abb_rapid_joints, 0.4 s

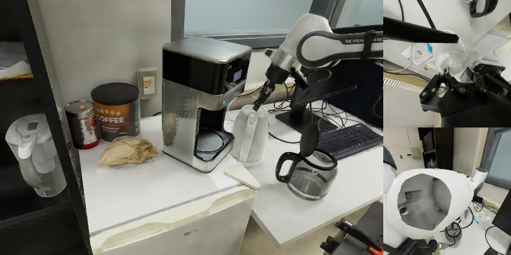R joints 99 -68 -105 -100 -57 123 -24, 648 -190 255, 20 27 -94, -55 83 12, 56. Camera 159 506 659, 66 -53 -54, -59 -81 7
MoveAbsJ [99.3,-68.3,-104.9,-100.3,-56.9,122.6,-23.9], vmax, fine, tool0;
g_MoveTo 56.5;

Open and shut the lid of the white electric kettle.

MoveAbsJ [100.3,-69.2,-106.6,-99.9,-58.7,124.3,-23.7], vmax, fine, tool0;
g_MoveTo 56.6;
